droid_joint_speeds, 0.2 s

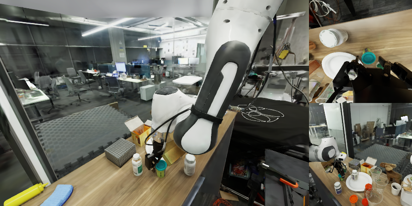R joints 13 34 0 -128 -16 168 38, 539 139 51, 12 -2 -99, 17 99 0, 71. Camera 286 427 488, 64 -68 -37, -74 -67 -4

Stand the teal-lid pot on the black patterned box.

[0.00, 0.00, 0.00, 0.00, 0.00, 0.00, 0.00, 0.64]
